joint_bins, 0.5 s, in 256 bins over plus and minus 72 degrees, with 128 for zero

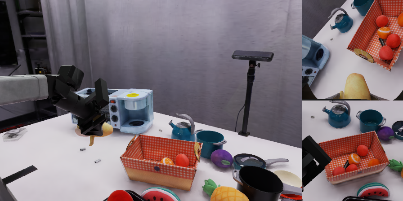R joints 26 111 104 -36 22 62, 488 210 196, 77 -4 -63, -46 -72 -52, 52. Camera 125 -378 477, 71 65 -28, 67 -74 -4

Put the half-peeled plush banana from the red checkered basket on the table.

130 140 115 137 127 131 90
